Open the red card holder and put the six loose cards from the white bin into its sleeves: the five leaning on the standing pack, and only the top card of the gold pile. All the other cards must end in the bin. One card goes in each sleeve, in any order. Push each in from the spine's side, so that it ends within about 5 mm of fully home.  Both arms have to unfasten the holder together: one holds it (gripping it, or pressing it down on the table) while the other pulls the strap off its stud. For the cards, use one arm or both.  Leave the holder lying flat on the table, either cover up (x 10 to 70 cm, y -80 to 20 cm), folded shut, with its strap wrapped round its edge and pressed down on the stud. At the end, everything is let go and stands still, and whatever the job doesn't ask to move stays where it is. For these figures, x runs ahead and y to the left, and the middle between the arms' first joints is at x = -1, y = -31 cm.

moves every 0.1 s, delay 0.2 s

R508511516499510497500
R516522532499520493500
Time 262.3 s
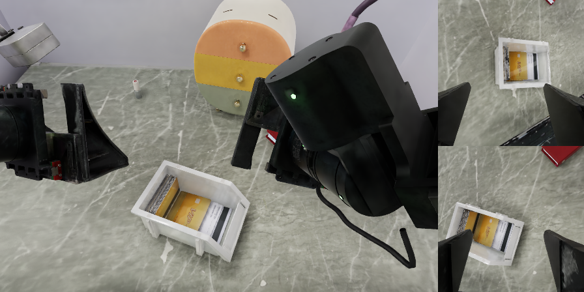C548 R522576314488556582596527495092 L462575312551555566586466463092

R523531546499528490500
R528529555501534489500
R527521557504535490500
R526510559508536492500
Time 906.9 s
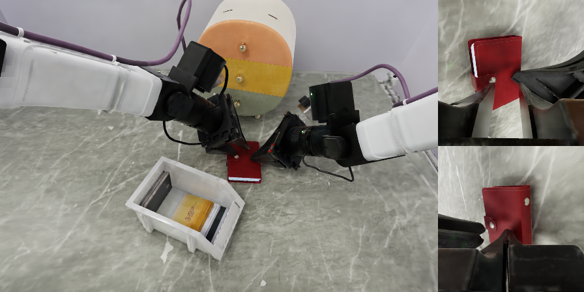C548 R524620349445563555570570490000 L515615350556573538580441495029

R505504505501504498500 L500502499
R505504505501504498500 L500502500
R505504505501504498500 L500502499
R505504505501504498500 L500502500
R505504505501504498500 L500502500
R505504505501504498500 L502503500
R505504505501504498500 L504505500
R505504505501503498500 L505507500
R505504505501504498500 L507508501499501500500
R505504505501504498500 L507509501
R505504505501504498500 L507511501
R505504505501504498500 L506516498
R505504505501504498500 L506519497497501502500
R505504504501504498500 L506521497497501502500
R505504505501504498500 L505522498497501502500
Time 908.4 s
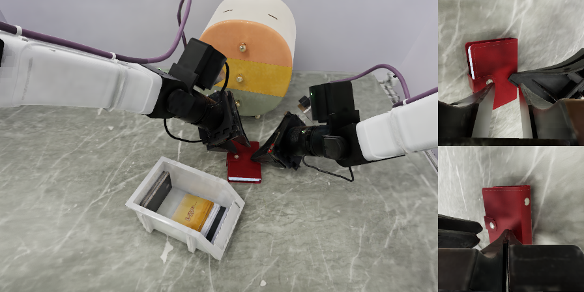C548 R524620349445563555570570490000 L516613350557572539580440495029

R505504505501504498500 L504523498496501502500
R505504505501504498500 L504523498496501502500
R505504505501504498500 L505520498497501502500
R505504505501504498500 L504519497497501502500
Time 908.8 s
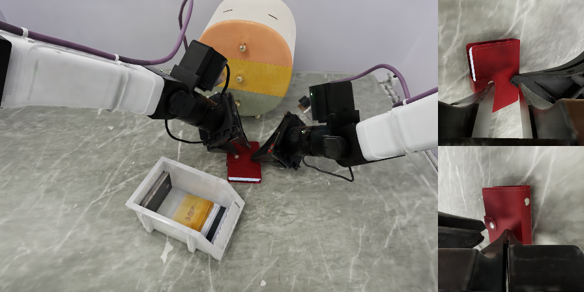C548 R524620349445563555570570490000 L516615351557573538580440495029

R505505505501504498500 L504517496497501502500
R505504505501504498500 L503517497497501502500
R505504505501504498500 L503517497497501502500
R505504505501503498500 L503517497497501502500
R505504505501504498500 L502517496497501502500
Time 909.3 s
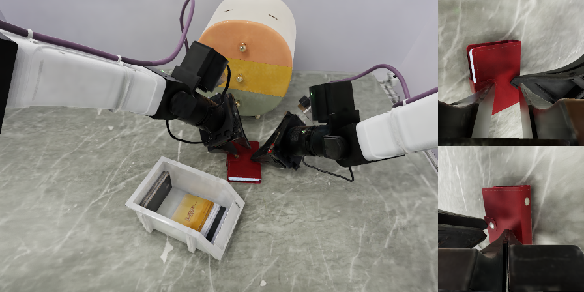C548 R524620349445563555570570490000 L516615351557573538580440495029

R505505505501504498500 L502512496
R505504505501503498500 L502508496
R505504505501503498500 L501508496
R505504505501504498500 L501507495
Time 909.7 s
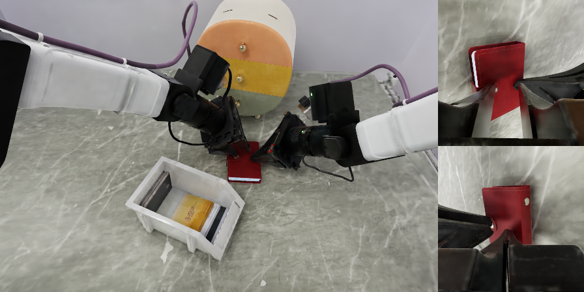C548 R524620349445563555570570490000 L517618351556574537581441496029

R505504505501504498500 L501507496
R505504505501503498500 L500507496
R505504505501504498500 L500507496
R505504505501504498500 L500507496
R505504505501504498500 L500507496
R505504505501504498500 L500507496
R505504505501504498500 L500507496
R505504505501504498500 L500506496
R505504505501504498500 L500507496
R505504505501504498500 L500506496
R504500504502503498500 L500508495
R503495504502502499500 L500509495
R502491504503501500500 L500510494
R502487504504500500500 L500511493
R510474503505499499518 L500511493
R519463502506497499518 L500511493
R525451500506496498540 L500511493
R529445501506496498526 L500511493
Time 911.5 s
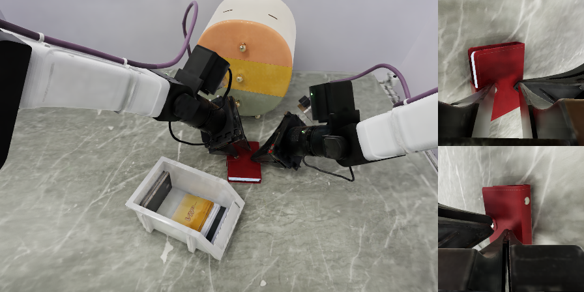C548 R524619347445564554572569490015 L517618351556574537581441496029

R520450507508497498518 L498512493497500502500
R515443509510497499529 L496506494498500502500
R507432512512497501528 L495501494499500501500
R503434515514497502521 L495500494
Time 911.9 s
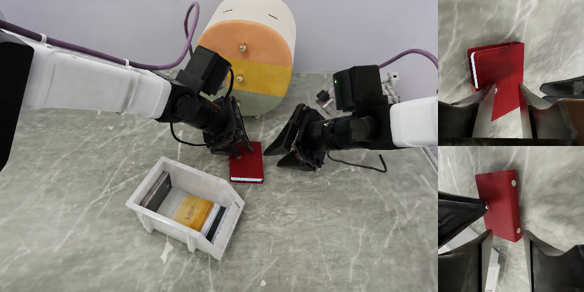C548 R534614343449571548576564486048 L518617351557573537580440495028

R500440518516498504500 L495495493500500500500
R498454518515499505500 L494490493
R497463517513499505500 L493484493501500499500
R496463519514499505500 L493479493502500498500
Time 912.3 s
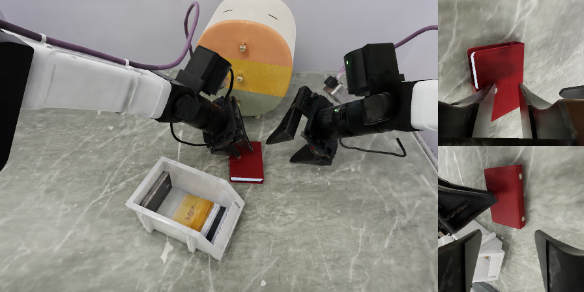C548 R535607342450573547578562488069 L518617351557573538580440495028

R495462521515499506500 L488468492503498497520
R495462522515499506500 L484460491504496496520
R495467520514499505500 L481454491504495496516
R496478515511500503500 L484459496504495496500
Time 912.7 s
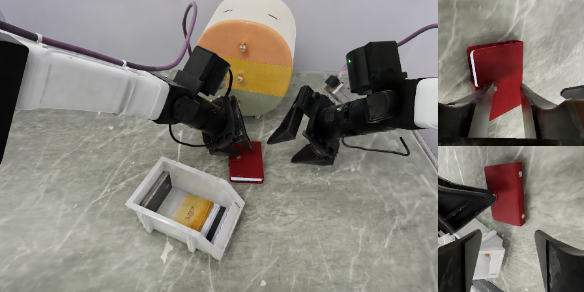C548 R535603343448570549577563490069 L517616350558572538579439494047

R497491509506500502500 L487455503505494494522
R499499504 L488455505506494494521
R499503501 L486456504506494494515
R500504499 L488456504506494494500
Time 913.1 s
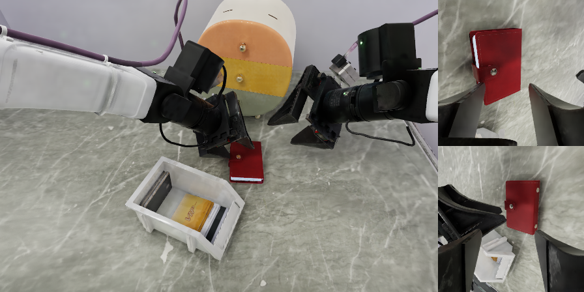C548 R534596347446563555575566497069 L514612347557572539579440495069

R500505499 L488456505506494494500
R500506498 L488458505506494494500
R500505498 L487461505505494494500
R501506498 L486462505505494494500
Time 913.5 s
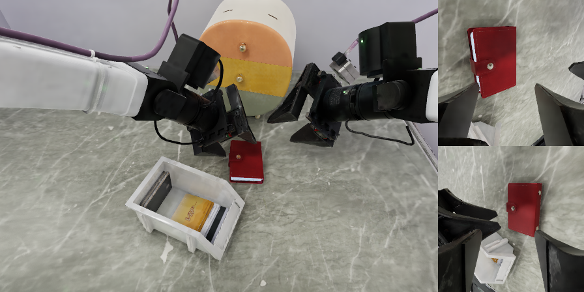C548 R534596347446563556575566498069 L514608346558570541579438494070

R501505498 L487462506505494494500
R501505498 L488465507505494495500
R500505498 L489466508505494495500
R501505498 L489469508504494495500
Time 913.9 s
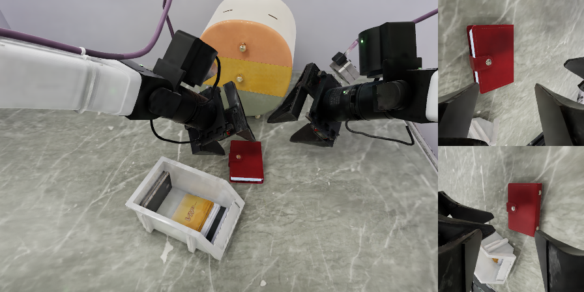C548 R534596347446563556575566498069 L513606345559570541578438495070

R501505498 L489469508504495495500
R501504498 L489469507504495495500
R501503498 L489469507505495495500
R501503498 L490470507505496495500
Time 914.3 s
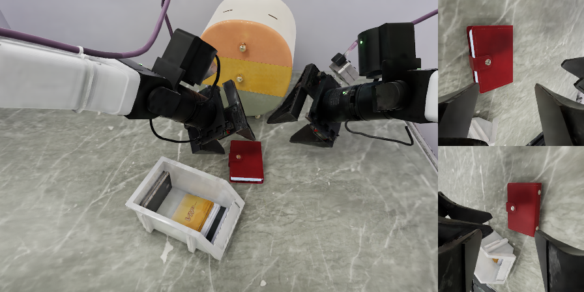C548 R534597347446563556575566497069 L512605346558570542578438496070

R501503498 L494475505504497496500
R500503498 L499485504503499498500
R500502499 L501496501
L502502500
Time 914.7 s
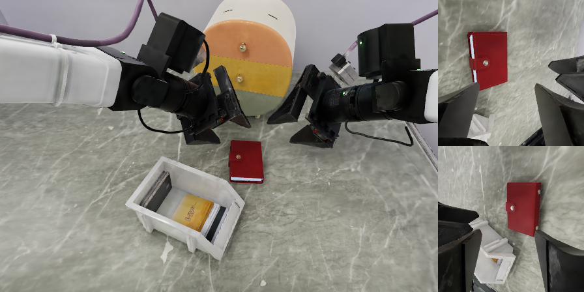C548 R534597347446563555575566497069 L510597348559565547575434496070

L502502500
L502502500
L502502500
L502502500
L502502500
L502502500
L502502500
L501502501
L501502501
L501502501
L501502501
L501501501
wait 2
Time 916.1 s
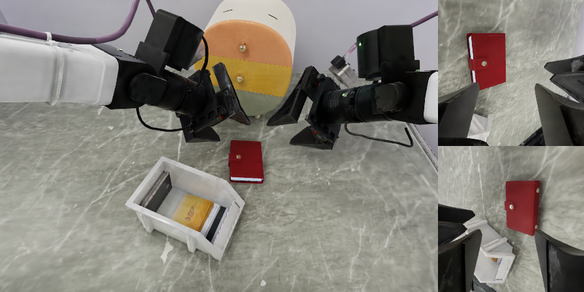C548 R534597347446564555575566496069 L510598348559566547576435496070

hold
hold
hold
hold
